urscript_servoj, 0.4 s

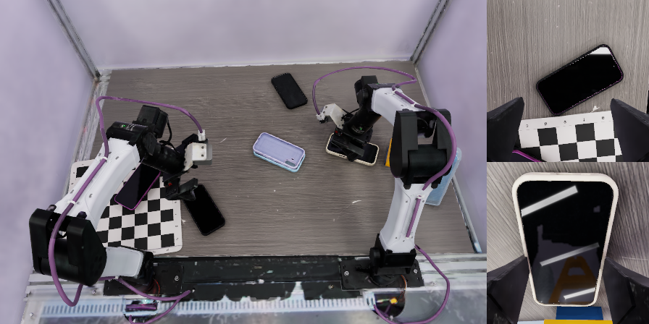R joints 0 115 81 -52 -13 -65, 375 -297 19, 8 23 -97, 91 -40 -2, 75. L joints -15 75 62 -63 40 70, 216 163 144, 0 -66 -75, -100 -1 1, 89. Camera -202 12 948, 50 3 -86, -2 -100 -4
servoj([-0.0018, 2.0101, 1.4195, -0.9006, -0.2292, -1.1419]) # right
rq_move(42) # right
servoj([-0.2558, 1.3136, 1.0743, -1.1079, 0.6944, 1.2154]) # left
rq_move(2) # left

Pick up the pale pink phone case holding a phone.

servoj([0.0483, 1.9835, 1.6270, -1.1202, -0.2252, -1.0884]) # right
rq_move(84) # right
rq_move(1) # left
